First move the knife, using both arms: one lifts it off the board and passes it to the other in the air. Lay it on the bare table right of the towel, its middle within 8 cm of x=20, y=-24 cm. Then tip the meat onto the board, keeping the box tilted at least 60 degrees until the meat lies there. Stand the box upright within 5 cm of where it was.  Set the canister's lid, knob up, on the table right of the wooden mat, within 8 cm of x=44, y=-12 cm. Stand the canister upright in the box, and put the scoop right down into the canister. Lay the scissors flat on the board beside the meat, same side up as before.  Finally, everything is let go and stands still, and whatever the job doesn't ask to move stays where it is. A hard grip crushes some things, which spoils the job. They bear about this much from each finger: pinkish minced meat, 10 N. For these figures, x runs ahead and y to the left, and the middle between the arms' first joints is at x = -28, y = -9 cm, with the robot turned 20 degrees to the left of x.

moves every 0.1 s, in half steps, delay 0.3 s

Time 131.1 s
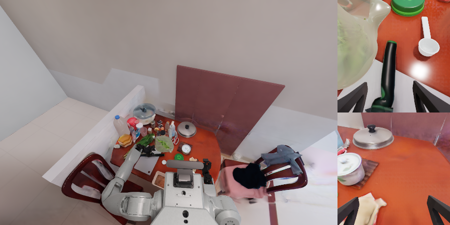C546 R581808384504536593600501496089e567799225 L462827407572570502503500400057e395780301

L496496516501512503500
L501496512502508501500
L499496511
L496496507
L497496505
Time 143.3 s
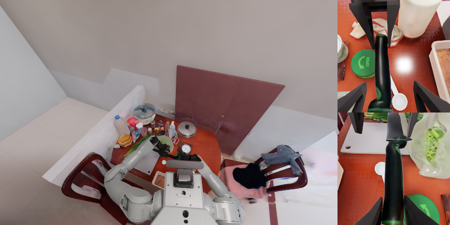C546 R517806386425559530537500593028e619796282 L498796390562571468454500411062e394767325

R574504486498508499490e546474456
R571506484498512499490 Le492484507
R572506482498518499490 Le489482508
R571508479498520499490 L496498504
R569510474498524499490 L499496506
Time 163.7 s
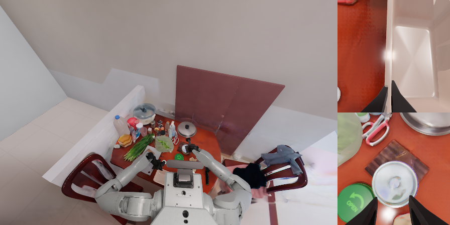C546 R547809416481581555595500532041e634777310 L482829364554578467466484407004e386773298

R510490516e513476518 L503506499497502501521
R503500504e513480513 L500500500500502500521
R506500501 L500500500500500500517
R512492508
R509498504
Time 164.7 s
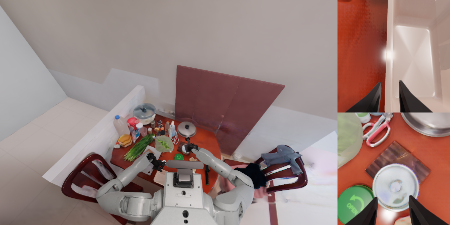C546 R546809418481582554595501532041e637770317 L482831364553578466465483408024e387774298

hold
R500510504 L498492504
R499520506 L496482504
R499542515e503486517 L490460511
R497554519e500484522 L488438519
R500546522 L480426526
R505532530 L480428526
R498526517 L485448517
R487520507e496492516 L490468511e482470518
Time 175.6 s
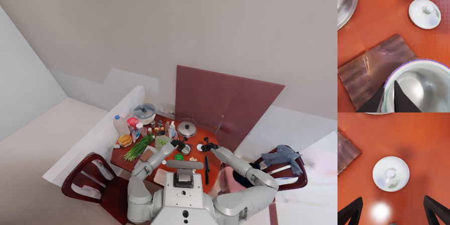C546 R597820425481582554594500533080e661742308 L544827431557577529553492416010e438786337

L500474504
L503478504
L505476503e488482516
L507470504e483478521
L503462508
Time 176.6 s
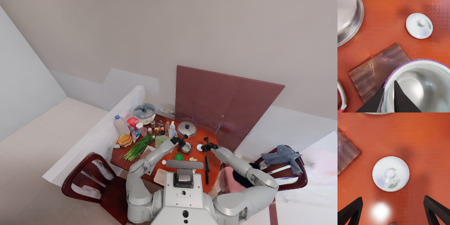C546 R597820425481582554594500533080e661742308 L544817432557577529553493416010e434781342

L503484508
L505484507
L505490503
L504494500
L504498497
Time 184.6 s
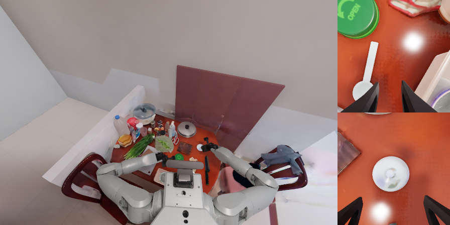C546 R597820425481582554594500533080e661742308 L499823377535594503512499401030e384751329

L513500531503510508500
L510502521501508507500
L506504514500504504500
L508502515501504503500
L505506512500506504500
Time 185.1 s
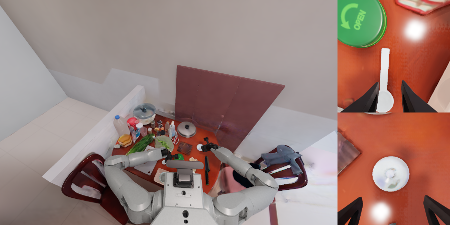C546 R597820425481582554594500533080e661742308 L503825385525597500501500400030e392747342

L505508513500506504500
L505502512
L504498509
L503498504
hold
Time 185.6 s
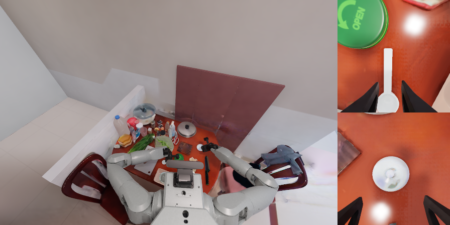C546 R597820425481582554594500533080e661742308 L504828387521598499497499400030e396747346

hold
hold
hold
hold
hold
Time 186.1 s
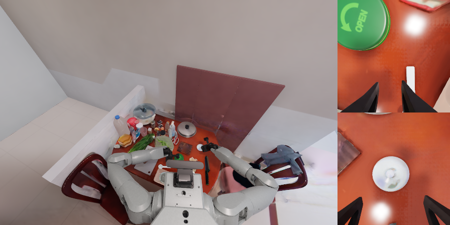C546 R597820425481582554594500533080e661742308 L504827388521598499497500400030e396746347

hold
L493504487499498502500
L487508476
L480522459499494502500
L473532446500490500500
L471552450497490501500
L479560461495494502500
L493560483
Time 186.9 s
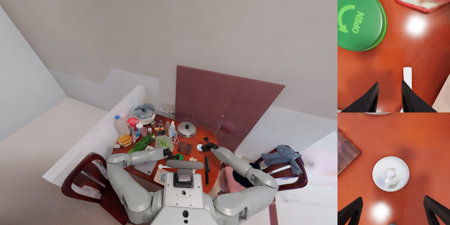C546 R597820425481582554594500533080e661742308 L504828385522598501498502400030e395748345

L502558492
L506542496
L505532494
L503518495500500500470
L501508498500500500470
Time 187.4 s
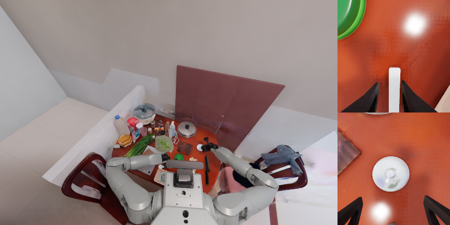C546 R597820425481582554594500533080e661742308 L500841379521598500502500400030e394752340

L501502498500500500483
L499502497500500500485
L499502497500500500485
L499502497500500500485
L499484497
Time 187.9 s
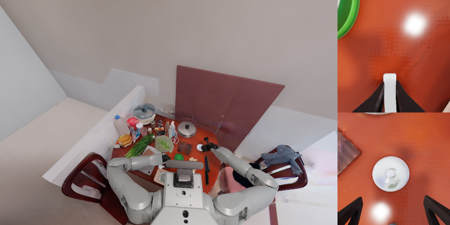C546 R597820425481582554594500533080e661742308 L501843379521598500502499400015e395753340

L499466497
L500426500
L497396505e481406542
L494398517
L495406520e488388552
L494430513e491416536
L496446512e493440523
L497464514e496466512
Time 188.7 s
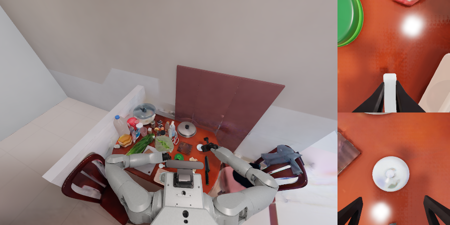C546 R597820425481582554594500533080e661742308 L502830377521598498501498400015e393744345

L496484512
L495498502
L494502499
L494500499
L496500500
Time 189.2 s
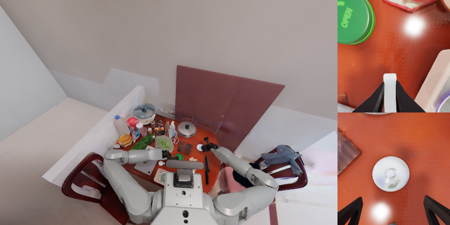C546 R597820425481582554594500533080e661742308 L502823379521598500501500400015e392735349

hold
hold
hold
L500494496500500496490
L500488491501498489490
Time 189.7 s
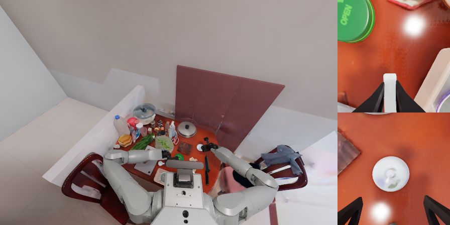C546 R597820425481582554594500533080e661742308 L501823379521598500502500400015e390735347

L498474477503496477490e455520442
L496462467504494469490e440524419
L493458456503492463490e432518404
L486464448501492462490
L488466447501492462490
L492460454503492462490
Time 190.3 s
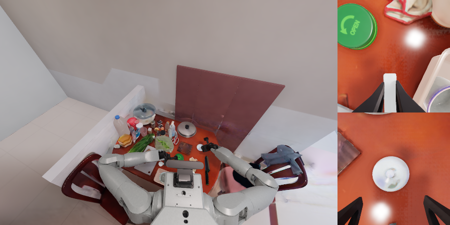C546 R597820425481582554594500533080e661742308 L503815376537593504504503400015e384737339

L494458459505492462490
L491464460505492462490
L492472458503492462490e463488421
L492476458503492463490e469490424
L494480454504492460490e472488430
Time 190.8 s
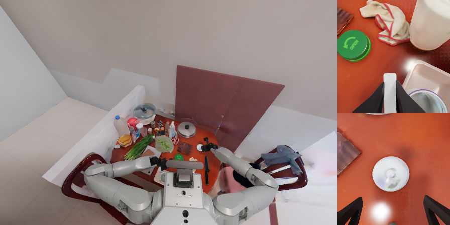C546 R597820425481582554594500533080e661742308 L502805365566575510512503401015e370735318

L495484446503494459490
L490496453500494464490
L494496463503494466490
L496512471504494473490
L495532478503496481490
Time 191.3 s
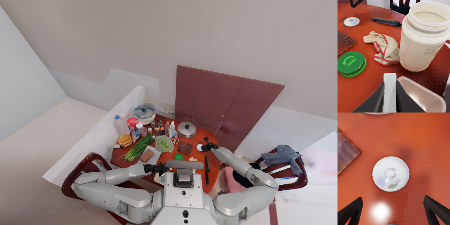C546 R597820425481582554594500533080e661742308 L501799355586548517519501402015e364732303

L498552486500498491490
L500554496
L506540496500500496490e512534499
L508530497e509532496
L504532496
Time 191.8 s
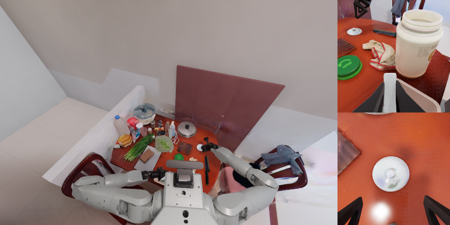C546 R597820425481582554594500533080e661742308 L499805350592533522523500403015e363733299

L504532491
L505524494
L505514498
L504512500
L504512497
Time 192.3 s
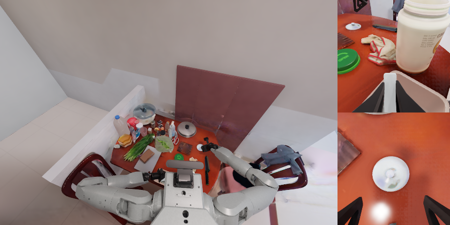C546 R597820425481582554594500533080e661742308 L499813350592532523524499403015e365739299

L504514497
L505514498
L505508498
L505502498501502498518
L504498497501502498518
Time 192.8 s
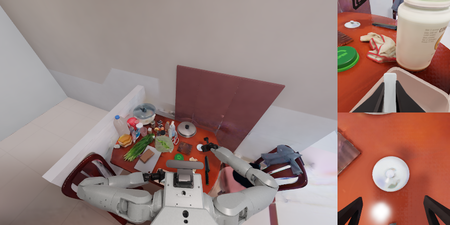C546 R597820425481582554594500533080e661742308 L499816350592532522524499403015e366741299

L505498498501502498516
L504498500
L504498500
hold
hold
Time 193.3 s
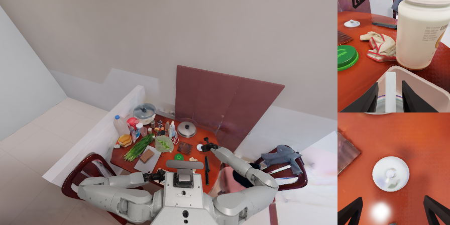C546 R597820425481582554594500533080e661742308 L500817350592531522524499403031e366741299

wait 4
L500484500
L500470500
L502450510498496504506
L501438521497494505506
L503444539497490505507
L506462550496488507500
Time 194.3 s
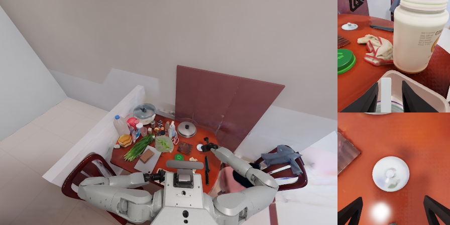C546 R597820425481582554594500533080e661742308 L501814349593531521523498403032e366741300

L511488559492484512506
L515500568492482512500
L523502570492482512505
L523504570492484512500
L521504571492484512505e528540529
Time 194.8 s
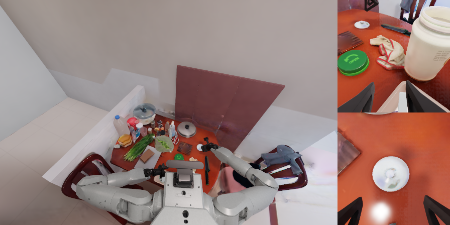C546 R597820425481582554594500533080e661742308 L502806359588539528533495406042e365738302

L520504572492482512500e530544529
L521510566490480511505
L524524550486484511500
L523514561490484511505
L522504573492482512500
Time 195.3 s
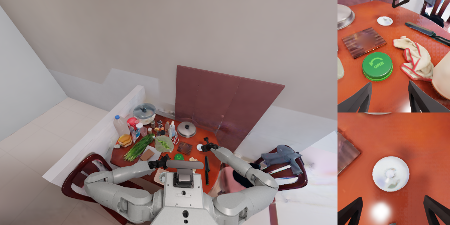C546 R597820425481582554594500533080e661742308 L506806379577549540549495413049e372746310

L523498576492482512506
L523502570492484512500
L524504568492484512505e551542537
L523506570492482512500e556544537
L524506568491482509505
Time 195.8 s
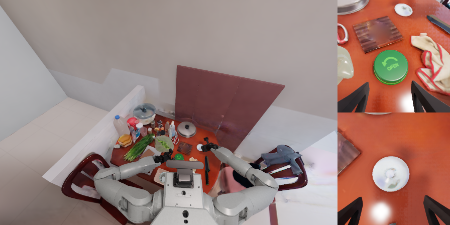C546 R597820425481582554594500533080e661742308 L511811395564563545563492423057e382756321

L526518555488484510500
L523512563490484511506
L523504571492482512500
L523500574492482512505
L524506568490484511500
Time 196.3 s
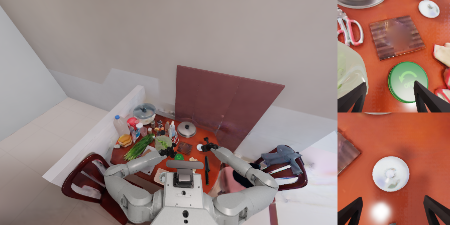C546 R597820425481582554594500533080e661742308 L515814410550572548574493433063e394764329

L523510565490484511505
L520512568490482511500
L517512569490482511500e562490555
L518514567490484511500e560480559
L514510572494484513500
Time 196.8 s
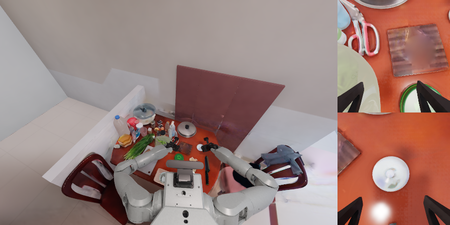C546 R597820425481582554594500533080e661742308 L518817427534580549584497446070e410769340

L511508577495482511500
L515516563491484509500
L514518552491486509500e558472549
L511512541494490508500e540462545
L505498543496490507500
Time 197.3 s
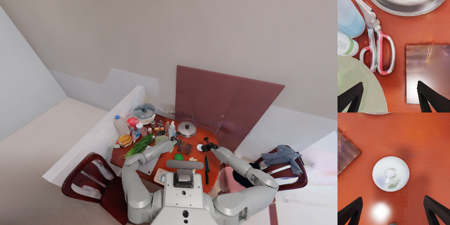C546 R597820425481582554594500533080e661742308 L521822444518586547592502461071e425767351

L501492543499490506500
L502500532498492504500e526472529
L506506519496496503500e517468529
L501500521498496504500
L501490525
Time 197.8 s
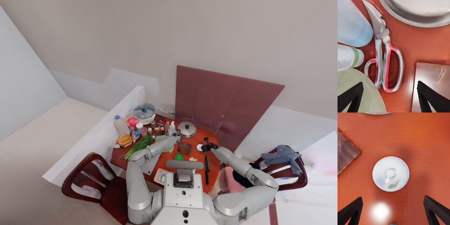C546 R597820425481582554594500533080e661742308 L522826453508590544595507470071e436763359

L505494518499496502505
L503500513498496504505e513470522
L505504513496496503500e513464527
L500490518
L500482518
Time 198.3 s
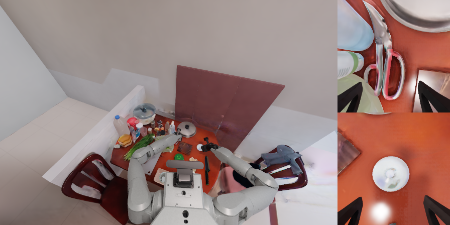C546 R597820425481582554594500533080e661742308 L522828456505591542596508472074e439759363

L499490506
hold
hold
hold
L500512504
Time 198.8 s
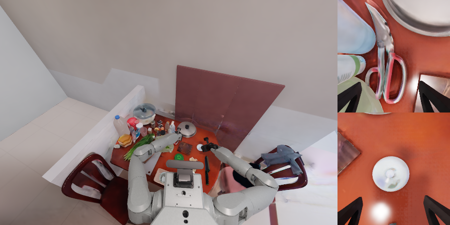C546 R597820425481582554594500533080e661742308 L522827459503591542596509474076e441755366

L501528512
L504550520
L506564523e544504506
L507564521e547504505
L506554519
L505532521
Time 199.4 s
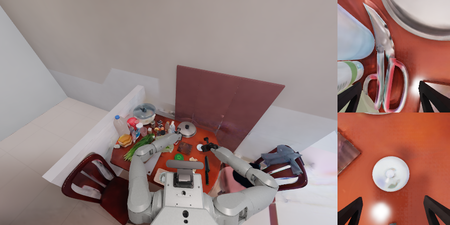C546 R597820425481582554594500533080e661742308 L522835463503591542596509474076e446755366

L502524514
L504514506502500501460
L501506503502500501460
L501502498500502500460
L501502498500500500460
